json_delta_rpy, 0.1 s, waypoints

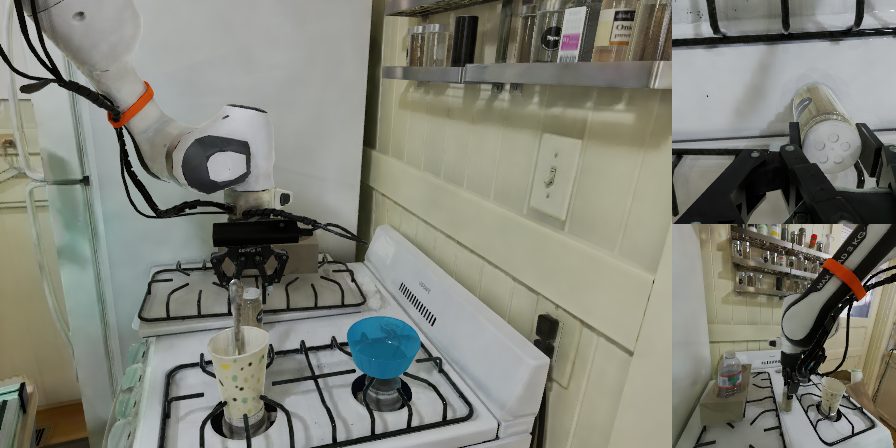R 465 183 105, 0 0 -100, -97 24 0, 43. Camera 261 -538 511, 44 84 -32, 89 -45 4

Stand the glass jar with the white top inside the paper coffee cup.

{"arm": {"position": {"x": -4.5, "y": -8.9, "z": 90.0}, "rotation": {"roll": 0.1, "pitch": 0.0, "yaw": -0.5}, "grip": 0.03}}
